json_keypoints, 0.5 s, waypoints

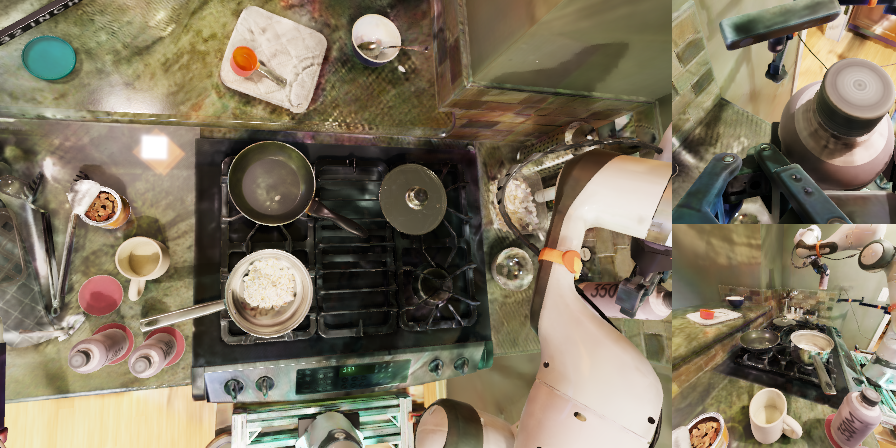R 387 -444 424, -69 -39 -61, -53 85 5, 63. Camera 444 216 929, 13 -23 -96, -1 -97 23
{"arm": {"points": [469.6, -396.3, 497.2, 409.4, -479.1, 422.0, 365.1, -408.4, 425.9]}}

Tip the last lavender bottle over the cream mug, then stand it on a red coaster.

{"arm": {"points": [475.9, -387.5, 493.7, 406.2, -452.9, 418.1, 383.2, -415.6, 419.7]}}
